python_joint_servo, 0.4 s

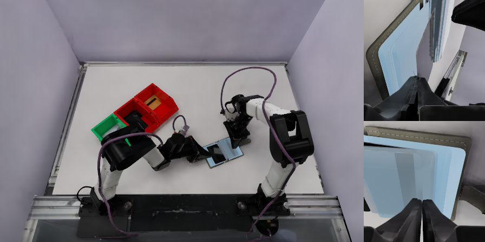R joints 12 105 66 -54 -11 -9, 255 -219 25, -10 18 -98, 35 -91 -20, 0. L joints -53 119 39 55 15 -85, 214 -105 23, 32 -86 -40, 17 -37 91, 1. Camera -166 12 948, 51 0 -86, 0 -100 0
right.servo_j([0.210, 1.839, 1.145, -0.936, -0.197, -0.153])
right.gripper.move(0.000)
left.servo_j([-0.929, 2.072, 0.673, 0.966, 0.260, -1.485])
left.gripper.move(0.001)

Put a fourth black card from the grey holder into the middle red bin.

right.servo_j([0.211, 1.846, 1.133, -0.892, -0.198, -0.155])
left.servo_j([-0.920, 2.034, 0.662, 0.955, 0.276, -1.472])
left.gripper.move(0.000)
